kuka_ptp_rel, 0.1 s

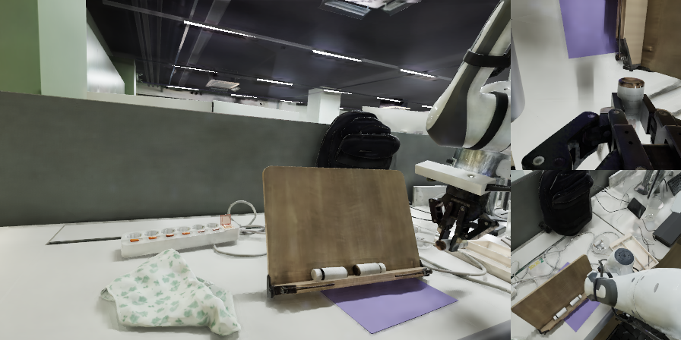R joints -70 18 26 -143 -1 165 50, 377 -326 103, 15 1 -99, 99 -9 15, 22. Camera 44 310 308, 91 -39 -12, -39 -92 7

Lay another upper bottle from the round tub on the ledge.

PTP_REL {A1 1.73, A2 -0.58, A3 -0.32, A4 -1.27, A5 -0.38, A6 0.95, A7 1.98}
GRIP(0.0)
